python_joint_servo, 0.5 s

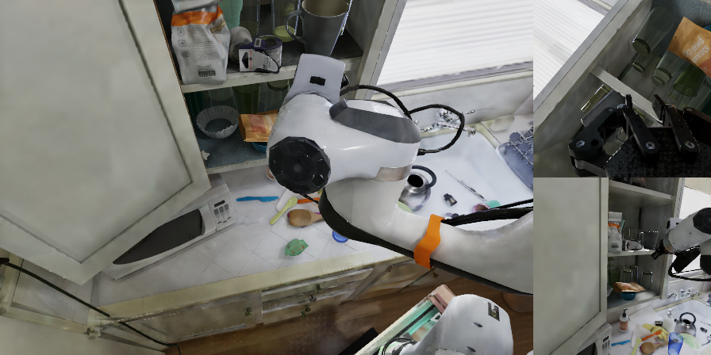R joints 29 -31 -10 -129 -75 118 49, 545 -23 665, 68 -63 -39, 34 73 -59, 37. Camera 171 317 1046, 49 -30 -82, -52 -86 0
arm.servo_j([0.500, -0.534, -0.170, -2.243, -1.303, 2.055, 0.852])
arm.gripper.move(0.037)

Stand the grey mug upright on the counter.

arm.servo_j([0.684, -0.693, -0.488, -2.073, -0.884, 2.304, 0.294])
arm.gripper.move(0.036)
